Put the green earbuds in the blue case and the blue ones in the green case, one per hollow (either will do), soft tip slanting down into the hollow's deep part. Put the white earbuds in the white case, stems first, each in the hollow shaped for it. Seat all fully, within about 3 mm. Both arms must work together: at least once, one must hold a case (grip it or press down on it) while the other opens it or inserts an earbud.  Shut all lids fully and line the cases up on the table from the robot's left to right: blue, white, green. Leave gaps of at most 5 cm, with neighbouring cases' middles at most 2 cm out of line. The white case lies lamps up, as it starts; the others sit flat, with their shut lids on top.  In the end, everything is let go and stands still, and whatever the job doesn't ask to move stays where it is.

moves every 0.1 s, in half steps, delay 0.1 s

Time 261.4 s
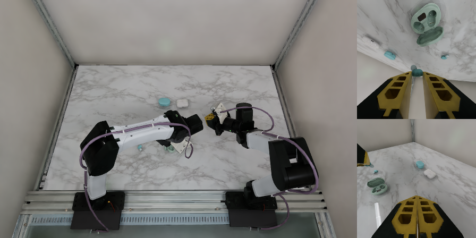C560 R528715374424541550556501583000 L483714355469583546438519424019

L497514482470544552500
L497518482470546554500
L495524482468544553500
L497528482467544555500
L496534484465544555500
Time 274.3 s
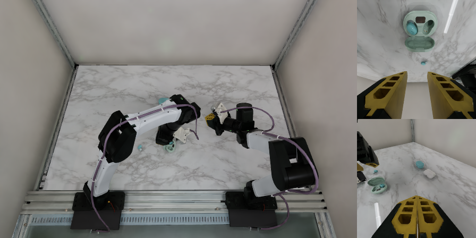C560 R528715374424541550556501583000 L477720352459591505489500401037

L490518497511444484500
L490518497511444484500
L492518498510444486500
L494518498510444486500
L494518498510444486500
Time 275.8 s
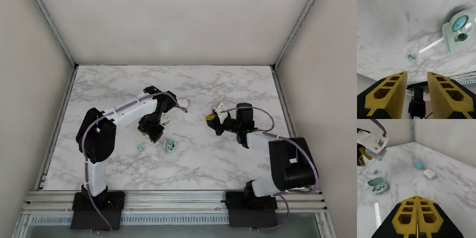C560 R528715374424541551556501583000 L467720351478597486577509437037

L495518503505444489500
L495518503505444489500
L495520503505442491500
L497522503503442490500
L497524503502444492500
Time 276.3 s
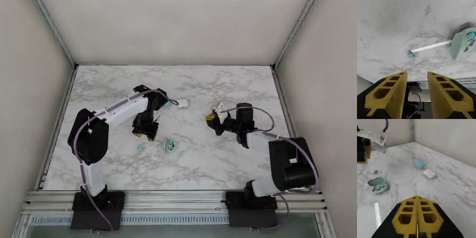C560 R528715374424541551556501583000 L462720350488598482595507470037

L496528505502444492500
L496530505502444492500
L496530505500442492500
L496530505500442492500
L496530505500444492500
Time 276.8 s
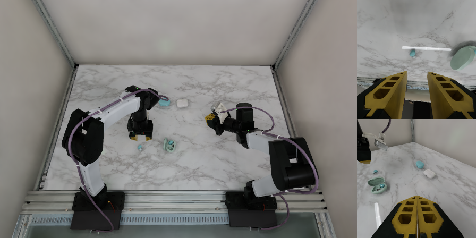C560 R528715374424541551556501583000 L459723350496598478600505505037

L496530505500444492500
L496530507500444492500
L496530507502444492500
L496530507502444492500
L500528508502448492500
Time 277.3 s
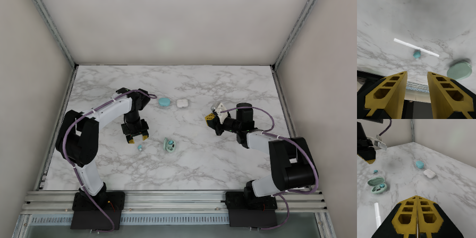C560 R528715374424541551556501583000 L455725349505597477592504538037

L504524509502460492500
L504524509502462492500
L502526509502462492500
L500524506502464492500
L500524508502468494500
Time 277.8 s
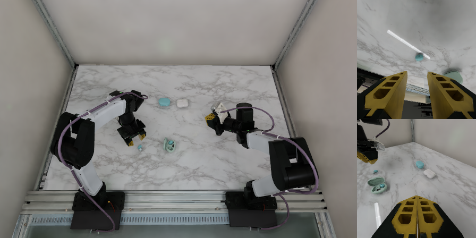C560 R528715374424541551556501583000 L453728349513597478580503560037

L504520509502476494500
L504520507502480494500
L507518506504488495500
L507518504504492495500
L507516506504496495500
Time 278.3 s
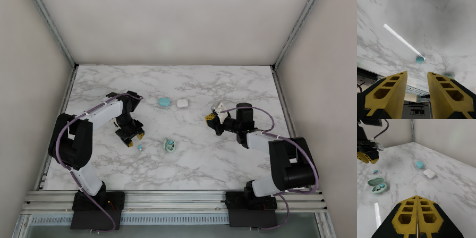C560 R528715374424541551556501583000 L453728350516597480571503570037

L507516506
L505516504
L505514504
L503508503
L503504505
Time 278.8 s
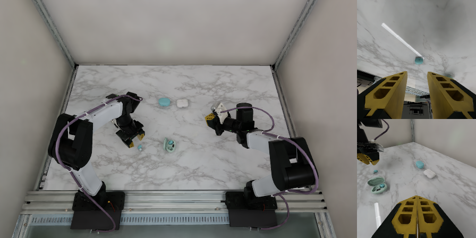C560 R528715374424541551556501583000 L453730350518596481570501571037

hold
hold
hold
L499502498
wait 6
L502518494498498501500
L507534490498496501500
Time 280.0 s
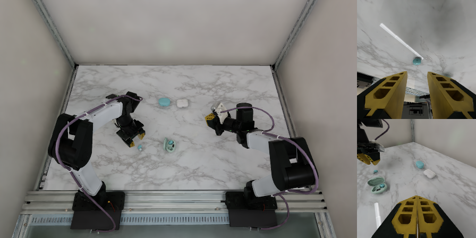C560 R528715374424541551556501583000 L454730351519597482570499571037

L509542490499494502500
L512542495
L516538501502496501495
L518536501502500499495
L516534501502500499494
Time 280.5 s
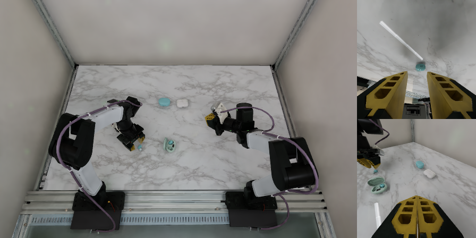C560 R528715374424541551556501583000 L453736349519597482567501574034

L515530500502502501494
L514522502500502500495
L512516501
L510512501
L508510500
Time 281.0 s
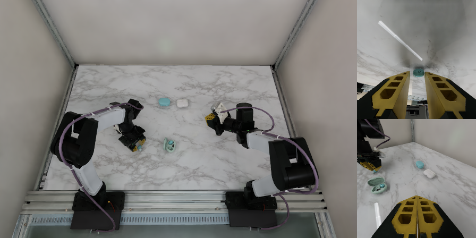C560 R528715374424541551556501583000 L454739349519597483567500575027

L509508498
L509510498
L507508498
L506504500
L502500501500500500495
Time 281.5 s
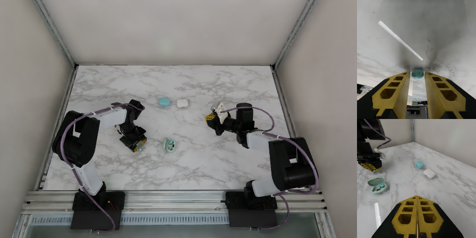C560 R528715374424541551556501583000 L455740348519597482567501574027

L502500501500500500495
L500500500500500500494
L500500500500500500494
L500500500500500500494
L500500500500500500494
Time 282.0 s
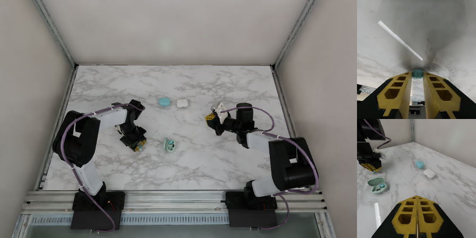C560 R528715374424541551556501583000 L455740349519597482567501574020

L500500500500500500495
L500500500500500500495
L500492500500500500507
L500484500
L499466502
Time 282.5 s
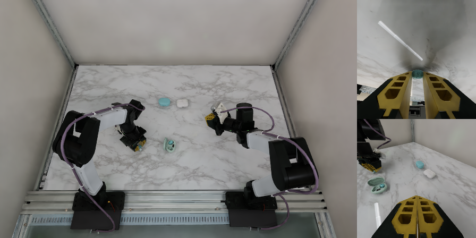C560 R528715374424541551556501583000 L455740349519597482567501574019

L499448502
L499450502
L500456500
L497466495
L499468498
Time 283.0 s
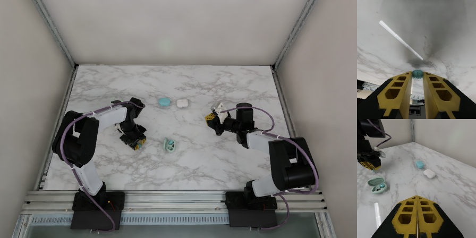C560 R528715374424541551556501583000 L455738349518596481567502574019

L500470500
L499470502
L501474502
L501484502
L500494500
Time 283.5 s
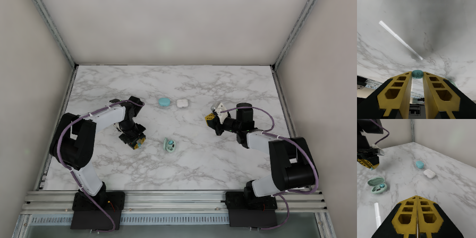C560 R528715374424541551556501583000 L455735349519597482567501574019

hold
hold
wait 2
R522500511500508500500 L506498502502510499500
R544500519500514500500 L512494501504518499500
R567500528500522500500 L520486502508534500500
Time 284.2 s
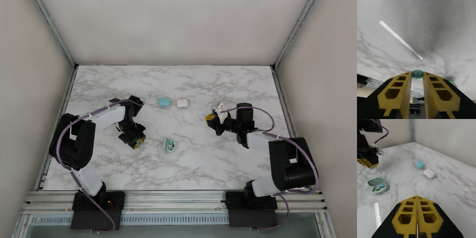C560 R529715375425541551557501582000 L456734349519597482568501573019

R579500529500526500500 L523482500510546501500
R570500525500522500500 L523482498510554501500
R561500520500520500500 L517484499512556503500
R544498515500514500500 L515488498511558505500
R533500509500510500500 L513488500510558507500
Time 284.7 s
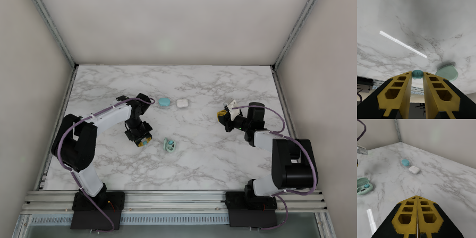C560 R543715380434541563569501572000 L463729349518597483585494553019

R519498506 L515490500510558507500
R510498503 L512492501512558508500
R504498501 L512496501510560509500
R504500501 L510498501509558511500
R504498501 L503504505507544510500
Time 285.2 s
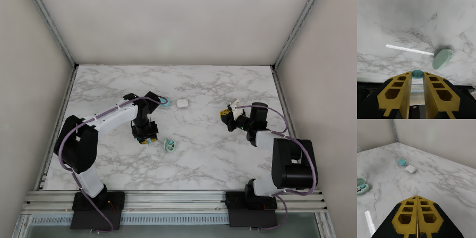C560 R546715381436541565571501570000 L469724348514598486596490525019

R504498501 L501510504505540510500
L499514504505538512500
L504514507505538510500
L502516507505530510500
L500516508504530509500
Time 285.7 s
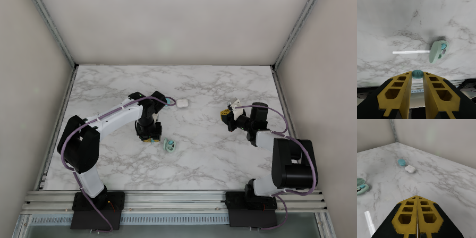C560 R546715381436541565571501570000 L473720347510599488599489499019

L502516509503530511500
L505516510505534510500
L504518507505532510500
L498520508504524509500
L493520510501516511500
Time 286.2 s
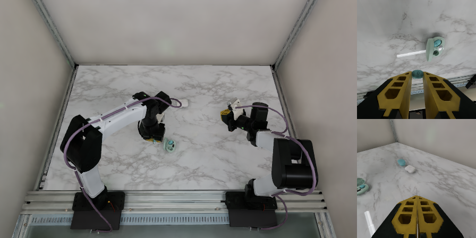C560 R546715381436541565572501570000 L475720347508599489598490483019

L490520512502510509500
L491520510502508509500
L491520508502506509500
L491520510502506509500
L491518508502504509500
